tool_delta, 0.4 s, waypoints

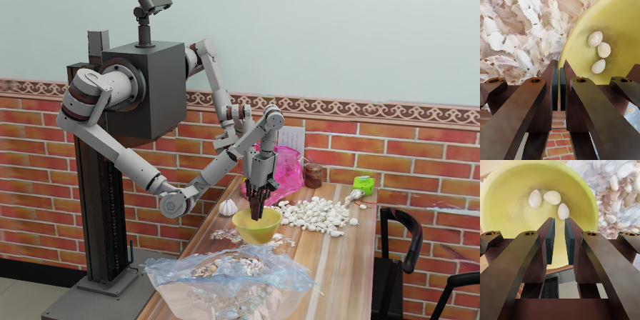R 51 734 1540, -12 99 3, -54 -4 -84, 11. L 44 769 1630, 6 93 -36, 17 -36 -92, 2. Camera 904, 0 34 94, 100 0 0

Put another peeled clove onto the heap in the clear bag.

R505509547515500504491 L502502497500500500498
